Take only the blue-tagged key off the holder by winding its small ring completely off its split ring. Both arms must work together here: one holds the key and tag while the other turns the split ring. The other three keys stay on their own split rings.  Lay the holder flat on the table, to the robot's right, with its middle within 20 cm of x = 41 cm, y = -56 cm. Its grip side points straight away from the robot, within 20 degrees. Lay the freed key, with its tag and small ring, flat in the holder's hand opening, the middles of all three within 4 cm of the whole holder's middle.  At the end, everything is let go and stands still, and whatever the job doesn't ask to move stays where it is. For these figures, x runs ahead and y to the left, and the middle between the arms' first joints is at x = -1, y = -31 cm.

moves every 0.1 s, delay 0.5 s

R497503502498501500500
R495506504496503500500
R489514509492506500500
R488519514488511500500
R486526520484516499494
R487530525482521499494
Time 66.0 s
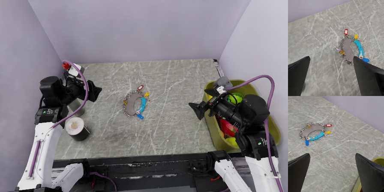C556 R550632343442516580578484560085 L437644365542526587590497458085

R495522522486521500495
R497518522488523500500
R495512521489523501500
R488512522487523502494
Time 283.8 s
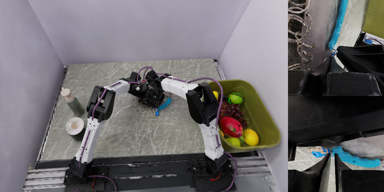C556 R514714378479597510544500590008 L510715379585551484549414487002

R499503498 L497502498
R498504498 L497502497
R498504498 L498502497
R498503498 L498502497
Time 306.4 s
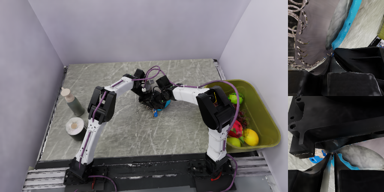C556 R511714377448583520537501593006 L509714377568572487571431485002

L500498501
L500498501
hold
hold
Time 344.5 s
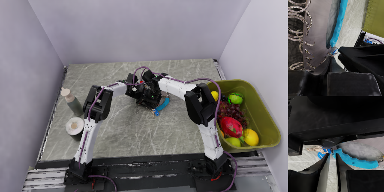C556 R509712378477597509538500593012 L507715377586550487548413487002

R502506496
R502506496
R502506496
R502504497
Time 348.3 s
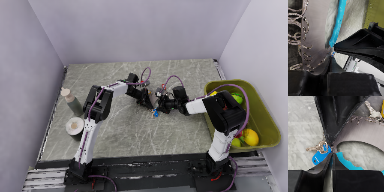C556 R513713375418547532536500593002 L508714376585551486550414487002

R500490503503501511498
R500491502501502506498 L499503500
R500492502500501504498 L499503500
R500492503500501503498 L500503500
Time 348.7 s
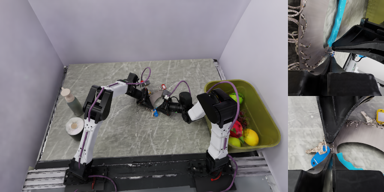C556 R513713375409524535536500593002 L508713376585551486550414487002

R500492504501501503498 L500503501
R500492503 L500503501
R500493503 L500503501
R500494503 L500503501
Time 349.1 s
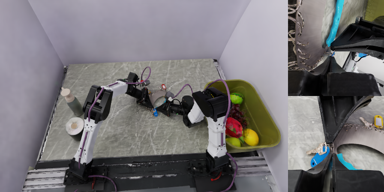C556 R513712375408516535536501593002 L507713376585551486550414488002

R500496502 L500503501
R500498501 L500503501
L500503500
L500503500
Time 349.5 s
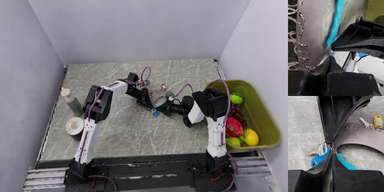C556 R513711375408515536537502593002 L507713376585551486550414487002

L500503500
L500503500
L499503500
L500503500
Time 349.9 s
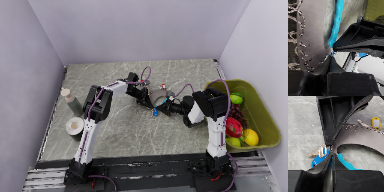C556 R513710376408514536537502593002 L507713376585551486550414487002

L500503500
L500503500
L500503500
L500503500
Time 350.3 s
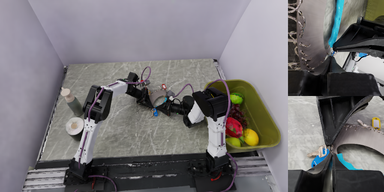C556 R513710376408514536537502593002 L507713377584552486550415487002

L500502500
L500502500
L500502500
L500502500
R499500501 L499504500
L498505500
R498501501 L497507501500500501499
R497501502500500501498 L496508501
R497501502 L495510501
R496501502 L494511501500500502499
R496501502 L495510501
R496501502 L496508500
R497501502500500501514 L497507500
R497501502500500501510 L497507500
R498500502500500501508 L497507500
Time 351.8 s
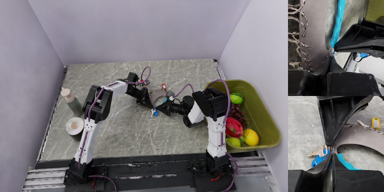C556 R513710376408514536537501593002 L507714377584552486550415486002

R498501501 L498505499
L499502498
R500503500
R500503499
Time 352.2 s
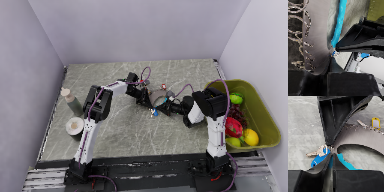C556 R513710376408513537537501593013 L507714377584553487551415485002

hold
hold
R499500500497500493500 L501499498
R498499500494500486500 L501498498499500499499
